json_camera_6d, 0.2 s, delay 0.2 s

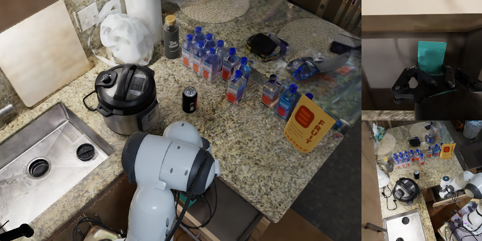R 55 291 1451, -2 63 78, -72 -54 43, 71. Camera 1422, -1 -56 -83
{"arm": {"position": [0.055, 0.291, 1.451], "rotation": [-0.692, 0.554, -0.463, -0.722, -0.545, 0.427], "gripper": 0.071}}

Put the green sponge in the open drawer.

{"arm": {"position": [0.055, 0.281, 1.457], "rotation": [-0.678, 0.563, -0.473, -0.735, -0.537, 0.414], "gripper": 0.031}}
